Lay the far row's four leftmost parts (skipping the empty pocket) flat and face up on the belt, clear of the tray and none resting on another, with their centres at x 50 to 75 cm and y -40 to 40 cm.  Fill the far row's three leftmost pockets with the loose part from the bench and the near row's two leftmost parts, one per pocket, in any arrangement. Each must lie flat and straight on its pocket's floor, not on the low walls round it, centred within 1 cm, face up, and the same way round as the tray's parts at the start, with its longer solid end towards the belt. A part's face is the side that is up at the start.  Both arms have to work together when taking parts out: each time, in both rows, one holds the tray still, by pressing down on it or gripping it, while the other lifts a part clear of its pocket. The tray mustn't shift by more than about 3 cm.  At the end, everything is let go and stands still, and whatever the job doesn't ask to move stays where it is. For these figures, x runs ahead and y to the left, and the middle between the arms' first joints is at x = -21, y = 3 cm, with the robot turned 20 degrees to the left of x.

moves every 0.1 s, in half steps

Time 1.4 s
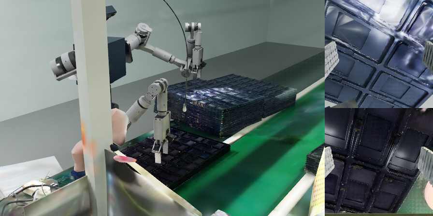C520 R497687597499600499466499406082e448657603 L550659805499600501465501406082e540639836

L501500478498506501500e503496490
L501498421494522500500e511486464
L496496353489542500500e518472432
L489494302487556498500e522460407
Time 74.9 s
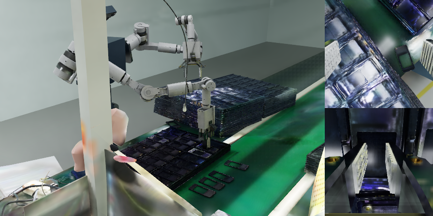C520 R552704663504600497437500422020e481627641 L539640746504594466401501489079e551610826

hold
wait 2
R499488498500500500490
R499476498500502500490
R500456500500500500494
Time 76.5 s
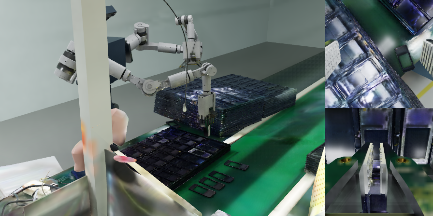C520 R552687663505600495438499421007e483621640 L539640746504594466401501489079e551610826

R501514544489480487500e491524516
R495520570486470484500e487532524
R488524598484460480500e482536534
R475526626486452478500e480540539
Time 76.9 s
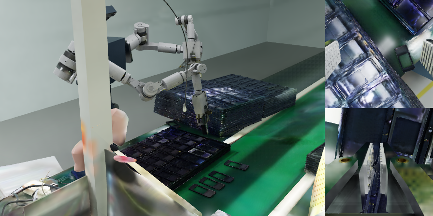C520 R551691680522597488460497408007e479628645 L539640746504594466401501489079e551610826

R455524652487446477500e474542541
R430520672491442476500e473542544
R405518680496438478500e470542541
R383514684501436480500e470538541
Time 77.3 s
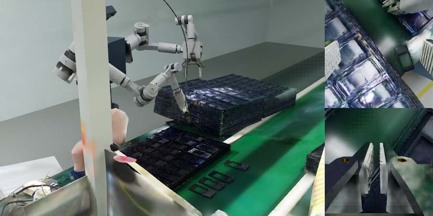C520 R535695717542591497503496400007e474637653 L539640746504594466401501489079e551610826

R368508671507440483500e470534536
R363502647508446487500e475528530
R373500615507456489500e478522527
R398496583506468494500e484516521
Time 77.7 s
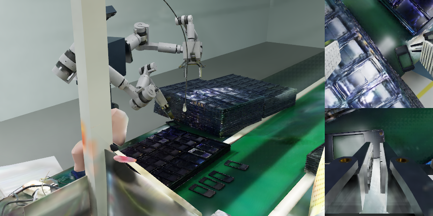C520 R508696746548586519539498408007e469643660 L539640746504594466401501489079e551610826

R437496548505480496500e490508512
R476498517501492497500e497504503
R496500501
hold
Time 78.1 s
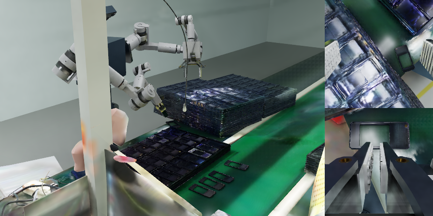C520 R502695751548585524545499411007e468644661 L539640746504594466401501489079e551610826

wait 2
R506510506500500500509
R514518510501500502509
R516520509501500502507
R516518509e516478498
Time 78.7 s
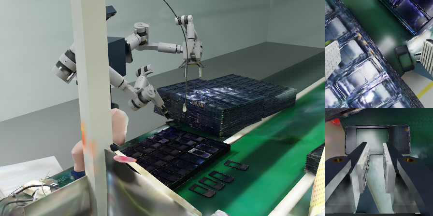C520 R505699752547585524544500410014e468644661 L539640746504594466401501489079e551610826

R515518507e518474498
R517514505
R513514506
R511516507500498500500
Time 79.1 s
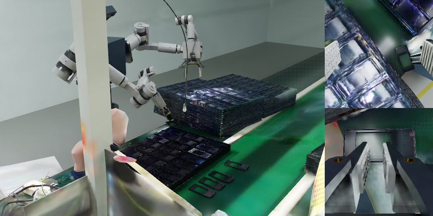C520 R508702754547585524544501410014e470640662 L539640746504594466401501489079e551610826

R511514507e511482500
R510512505e515476501
R512508504
R508508506
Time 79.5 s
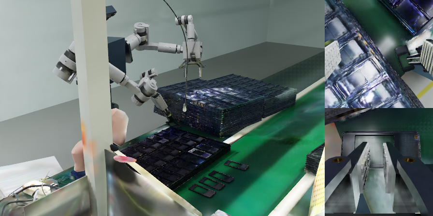C520 R510705755547585524545500411014e471638662 L539640746504594466401501489079e551610826

R506508504
R508508504
R508508504
R505506502
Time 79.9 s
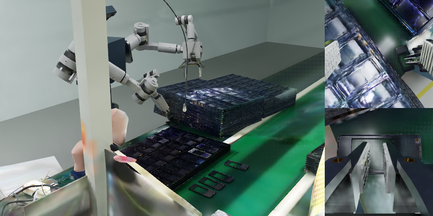C520 R512706756547585524545500411014e472636663 L539640746504594466401501489079e551610826

R505504502
R504502501
R503504501e499502498
R501506502
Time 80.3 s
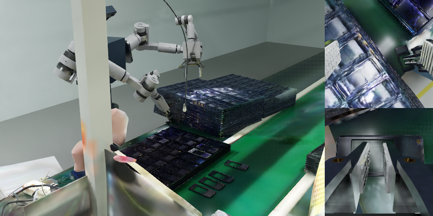C520 R512707756547585524545500411014e474633663 L539640746504594466401501489079e551610826

R502504499e497504499
R502504499e497508497
R501504502
R501504502
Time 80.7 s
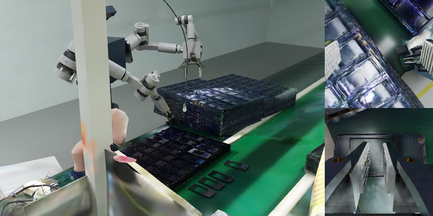C520 R513709756547585524545500411014e474632664 L539640746504594466401501489079e551610826

R502504499e497508497
R502504499e495512498
R500504500e497508499
R500504500
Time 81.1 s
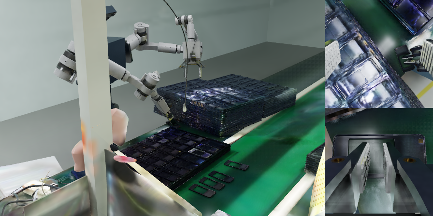C520 R513709756547585524545500411014e475631664 L539640746504594466401501489079e551610826

R501504502
R501504502e497506499
R502502499e495512498
R500504500e497508497
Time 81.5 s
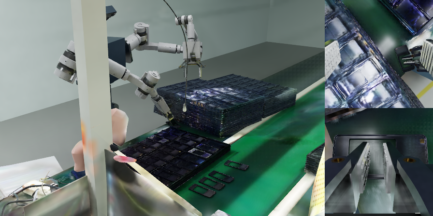C520 R513710756547585524545500411014e475630664 L539640746504594466401501489079e551610826

hold
Re497508499
Re492516496
Re492518496
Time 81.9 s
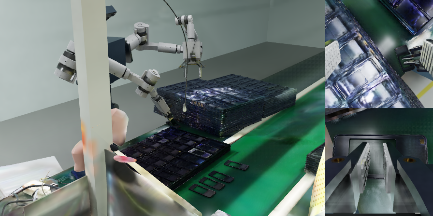C520 R513710756547585524546500411014e476628664 L539640746504594466401501489079e551610826

Re492518496
R500502500500500500533
R500502500500500500533
R500500500500500500526
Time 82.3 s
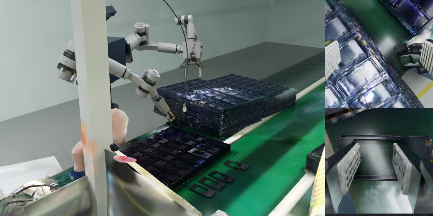C520 R513710756548585524545500411035e476628664 L539640746504594466401501489079e551610826

R500500500500500500511
R503500501500500500511
R500502500500500500512
R500500500500500500512
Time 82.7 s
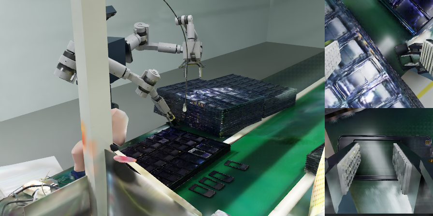C520 R513710756547585524545500411035e476628664 L539640746504594466401501489079e551610826

R500500500500500500512
R499488498500500500512
R497476497500500500511
R492458494502500499512
R487446488502500499512
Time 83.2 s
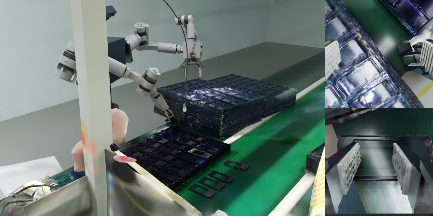C520 R511704755547585524546500411035e477626663 L539640746504594466401501489079e551610826

R488442485500498500511
R487442488500498500512
R494466494499500498511
R499492498499500498511
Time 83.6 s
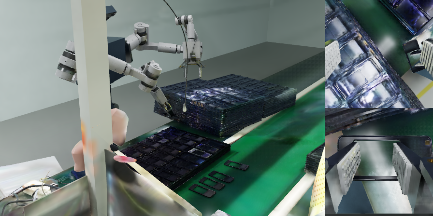C520 R509694753547585525546500411035e480621661 L539640746504594466401501489079e551610826

R498500501502500499512
R500500500500500500512
R500500500500500500511
R501498502500500500511
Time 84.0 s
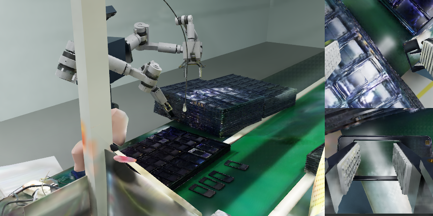C520 R509695753547585524546500411035e480621660 L539640746504594466401501489079e551610826

R500500500500500500512
R500500500500500500512
R500500500500500500511
R500500500500500500511
R500500500500500500512
R507500491500498500512
R512500481500496500511
R515500476500498500511
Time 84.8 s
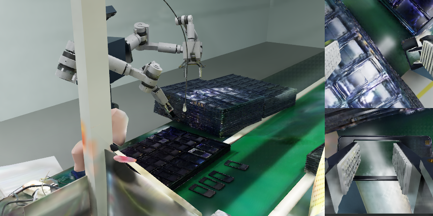C520 R511695750547585525547500412035e481621658 L539640746504594466401501489079e551610826

R516500473500498500512
R517500475500498500512
R517500475500498500511
R517498475500496500511e508484469
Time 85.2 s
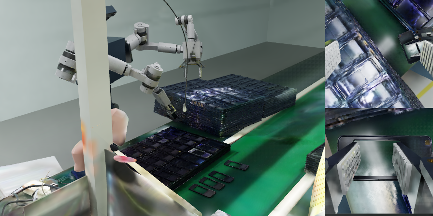C520 R514695745546585526549500413035e482620651 L539640746504594466401501489079e551610826

R517500475500496500512e509482471
R517500475500498500512
R517500475500498500511
R517500475500496500511
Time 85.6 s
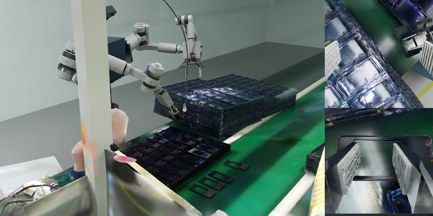C520 R517694740545585528552500414035e483617645 L539640746504594466401501489079e551610826

R517500475500496500512
R517500475500498500512
R514500474500498500511
R515500476500498500511
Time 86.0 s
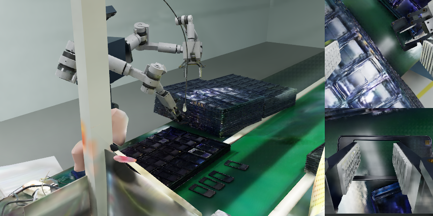C520 R520695735545585529554500416035e483616639 L539640746504594466401501489079e551610826

R517500475498498501512
R517500475500496500512
R515498476499496498511
R514500474499498498511
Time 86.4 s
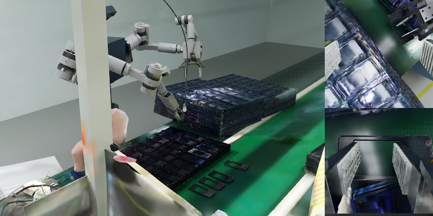C520 R523694730544585530556500417035e483615633 L539640746504594466401501489079e551610826

R515500476500498500512
R517500475500496500512
R517500475500496500512
R516500473498498501511
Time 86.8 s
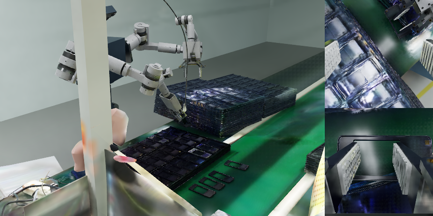C520 R526694725543585531559500419035e483614628 L539640746504594466401501489079e551610826

R517500475500498500511
R515500476500498500512
R515500476500498500512
R517500475500496500511
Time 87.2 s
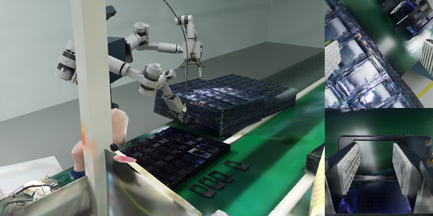C520 R529694720542585532561500421035e482613623 L539640746504594466401501489079e551610826

R516500473500496500511
R517500475500498500511
R515500476500498500512
R515500476500498500512
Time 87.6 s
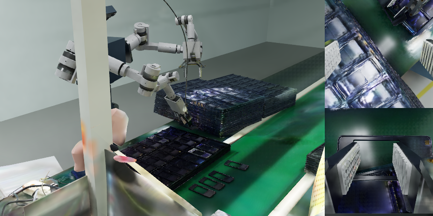C520 R532694715541585533563500422035e481612618 L539640746504594466401501489079e551610826

R515500476500498500511
R515500476500498500511
R517500475500496500512
R517500475500496500512
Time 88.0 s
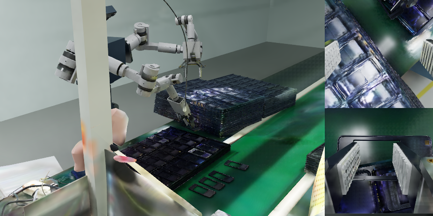C520 R535694711540585534565500424035e480611614 L539640746504594466401501489079e551610826

R516502473498498501511
R514500474498498501511
R515500476500498500512
R517500475500498500512
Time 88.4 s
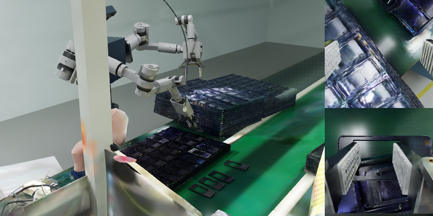C520 R539694705539585535566500425035e479610610 L539640746504594466401501489079e551610826

R515500476500496500511
R515500476500496500511
R515500476500498500512
R515500476500498500512
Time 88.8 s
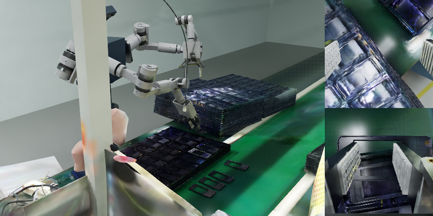C520 R542694700538585536569500427035e478610607 L539640746504594466401501489079e551610826

R515502476500498500511
R517500475500498500511
R515500476500496500511
R515500476500496500512
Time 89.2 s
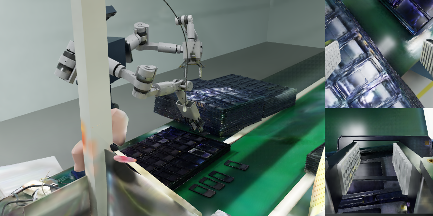C520 R545694695537585537571500429035e476610604 L539640746504594466401501489079e551610826

R515500476500498500512
R517500475500498500511
R515500476500498500511
R515500476500498500512
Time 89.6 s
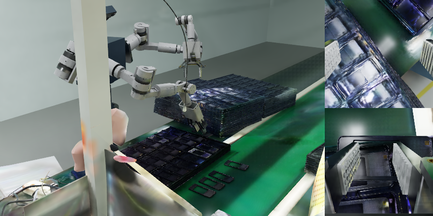C520 R548694690536585538572500431035e475610601 L539640746504594466401501489079e551610826

R515502476500498500512
R515500476500498500511
R515500476500496500511
R517500475500496500512
